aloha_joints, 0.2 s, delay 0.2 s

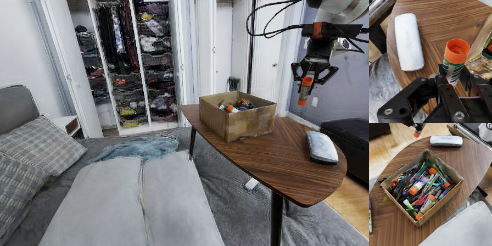R joints -31 12 8 -97 21 81 29, 495 -99 155, -28 51 -81, 81 58 8, 25. Camera 47 463 315, 88 -26 -40, -31 -95 -4
[-0.542, 0.212, 0.145, -1.697, 0.369, 1.415, 0.511, 0.29]

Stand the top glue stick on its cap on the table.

[-0.586, 0.484, 0.133, -1.526, 0.498, 1.253, 0.577, 0.00]
